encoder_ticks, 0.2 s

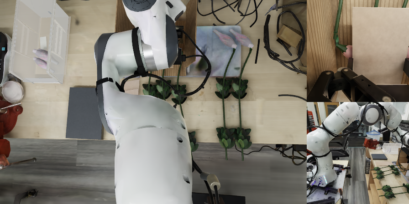R joints 5 50 2 -76 -3 131 10, 757 90 70, 7 -1 -100, 3 100 0, 80. Camera 469 -8 865, 12 15 -98, 2 -99 -15
2111,2614,2071,1185,2016,3536,2163,80

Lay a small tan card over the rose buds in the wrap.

2110,2616,2071,1190,2017,3530,2161,77
